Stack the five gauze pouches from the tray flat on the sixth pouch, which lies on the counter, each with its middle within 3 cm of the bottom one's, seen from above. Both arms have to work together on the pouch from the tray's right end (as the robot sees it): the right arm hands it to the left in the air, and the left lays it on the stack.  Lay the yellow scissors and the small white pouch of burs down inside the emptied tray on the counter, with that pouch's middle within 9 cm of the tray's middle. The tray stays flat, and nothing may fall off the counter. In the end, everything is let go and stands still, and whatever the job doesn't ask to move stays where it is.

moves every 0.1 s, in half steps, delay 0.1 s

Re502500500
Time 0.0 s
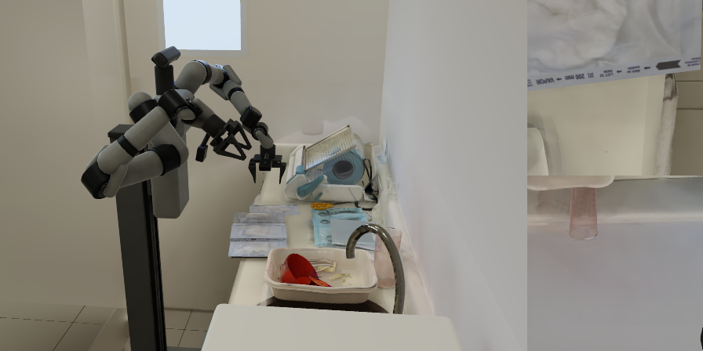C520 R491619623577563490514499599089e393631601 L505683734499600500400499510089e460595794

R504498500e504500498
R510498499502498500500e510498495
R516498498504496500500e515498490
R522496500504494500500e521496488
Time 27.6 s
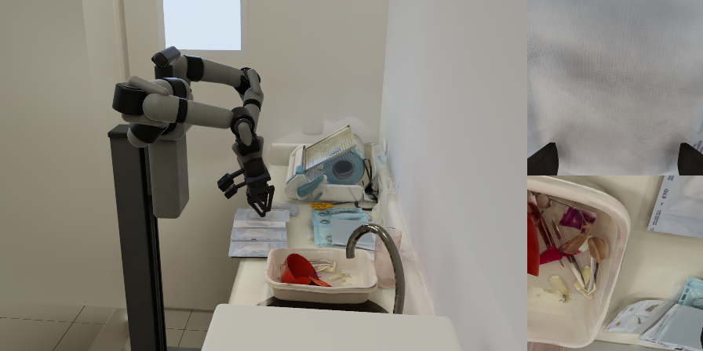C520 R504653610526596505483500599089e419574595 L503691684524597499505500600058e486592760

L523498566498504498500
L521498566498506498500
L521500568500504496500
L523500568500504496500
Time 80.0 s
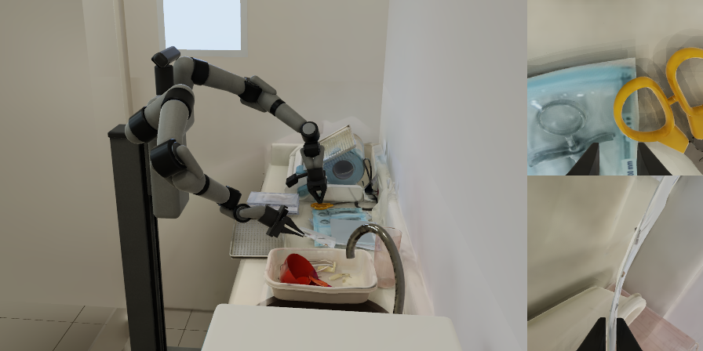C520 R531688634587548494546421541005e440613595 L554696718518598512509486599018e489601759

R458494504498492496500
R460490506497492494500
R447488513497490494500
R427496517496488496500
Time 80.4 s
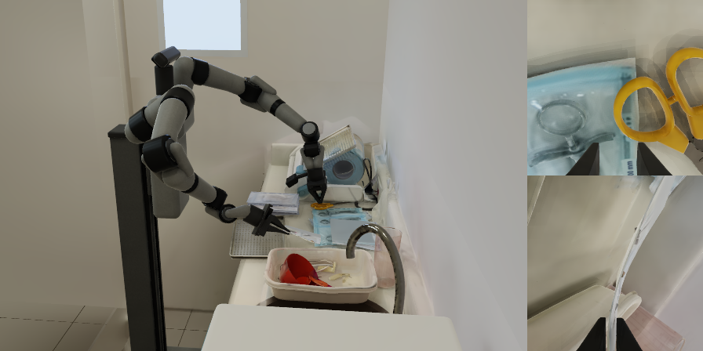C520 R520687636589546499542421546005e436609594 L554696718518598512509486599018e489601759

R458496504498492496500
R461492508498492496500
R445490514498490496500
R428492519498486496500
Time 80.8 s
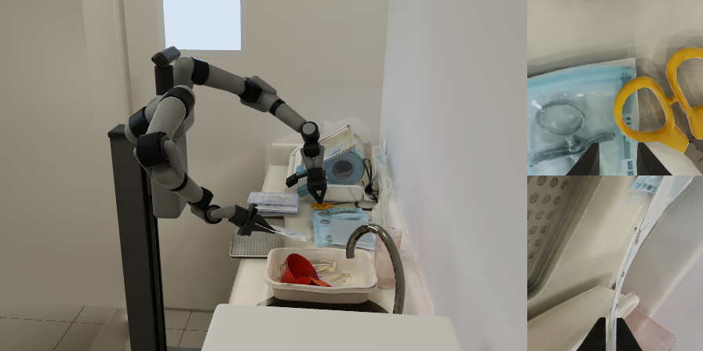C520 R509687638589545504538422550005e432606593 L554696718518598512509486599018e489601759

R459494508498492496500
R463500508498494496500e480502496
R455502515497492494500e480506496
R443514510498492500500
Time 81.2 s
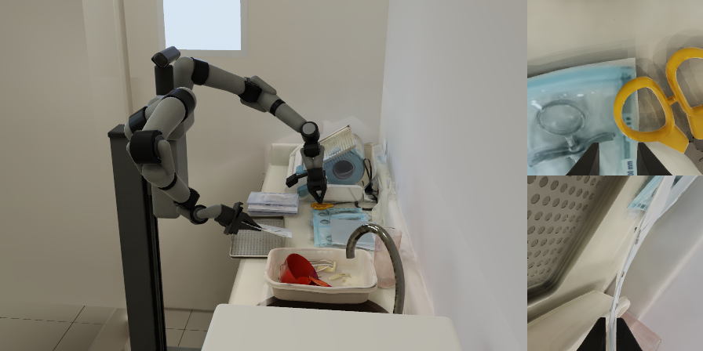C520 R499687641590543509532422554005e428605592 L554696718518598512509486599018e489601759

R464508506
R482510502
R486516503500496496500
R484522506
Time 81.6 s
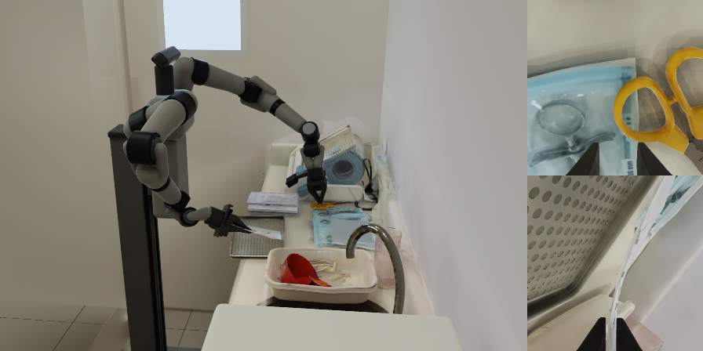C520 R492690641589544511532423555005e426606592 L554696718518598512509486599018e489601759

R489516509
R495510507
R499502506
R500504504
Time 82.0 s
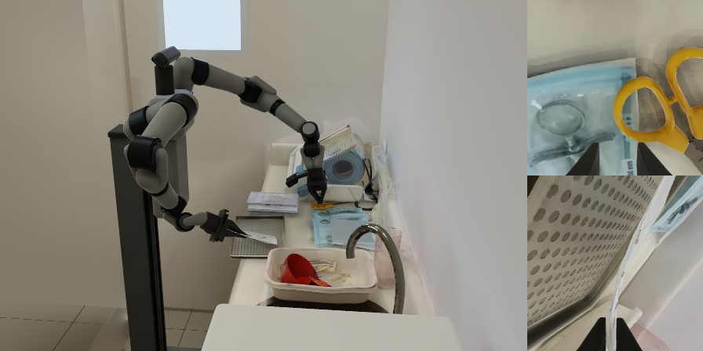C520 R489694642589545512532423555005e426609592 L554696718518598512509486599018e489601759

R500508504e490518497
R500512504e490522497
R490516505
R488512503
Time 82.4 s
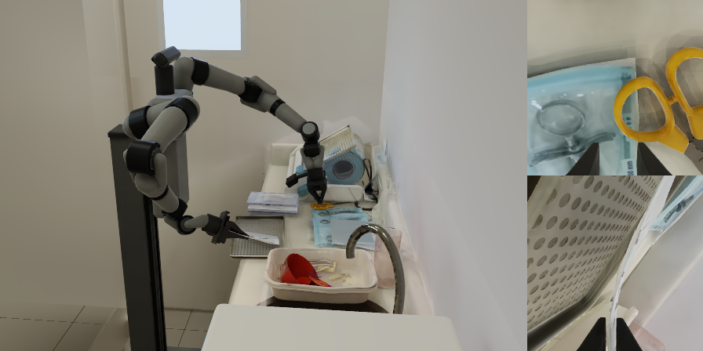C520 R490695642590542512530422555005e425612592 L554696718518598512509486599018e489601759

hold
hold
hold
R500498502500498498514
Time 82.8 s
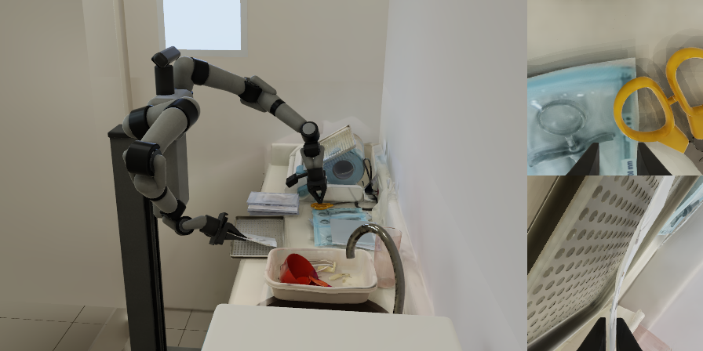C520 R489696642589544512531422555005e425613592 L554696718518598512509486599018e489601759

R500498502500498498512
R500498502500498498508
hold
hold
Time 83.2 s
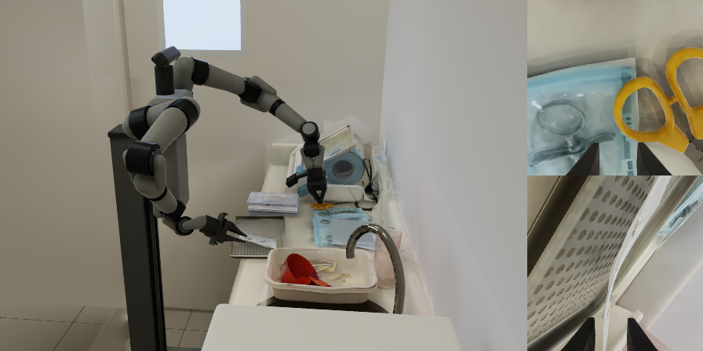C520 R489696642589543512530422555016e425613592 L554696718518598512509486599018e489601759

hold
R492500499
R484500498
R469496495498500502500
R455492490
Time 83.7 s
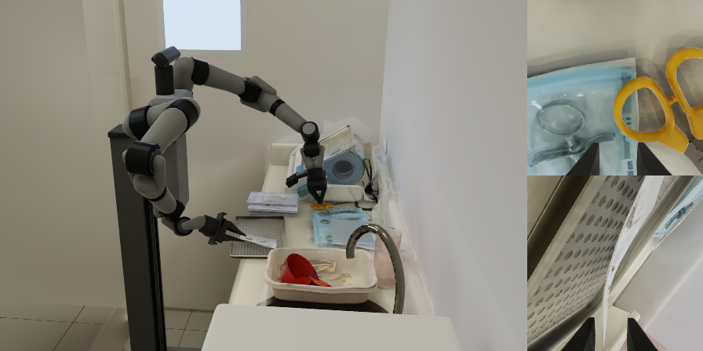C520 R487696643590543513529422555016e424611592 L554696718518598512509486599018e489601759

R461454490495502515500
R475418490494502523500
R514408458492502521500
R537424426488504519500
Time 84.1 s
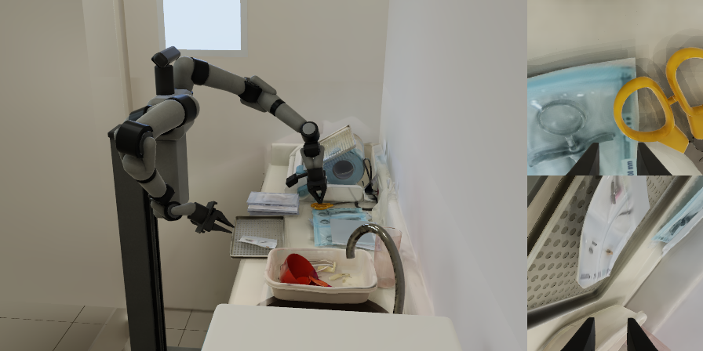C520 R479687643583554514538427556016e419597593 L554696718518598512509486599018e489601759

R540448420490504517500
R539462428493504513500
R536476440495504511500
R534478440495504511500
